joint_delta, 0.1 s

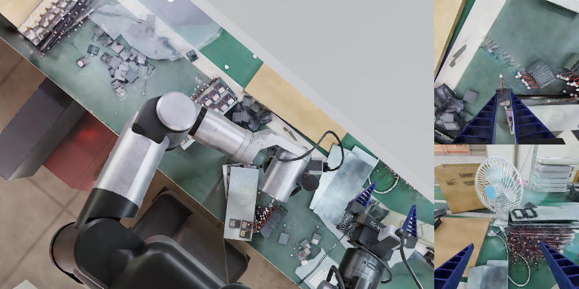R joints 10 -20 5 -136 -9 41 -81, 442 -221 240, 96 14 -25, 15 -99 2, 103. L joints -69 31 -71 -93 62 80 64, 331 18 65, 6 -7 -100, -79 -61 0, 22. Camera 264 170 1228, 1 0 -100, 64 -77 0

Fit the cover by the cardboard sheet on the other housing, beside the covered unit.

L503478484434474524429489
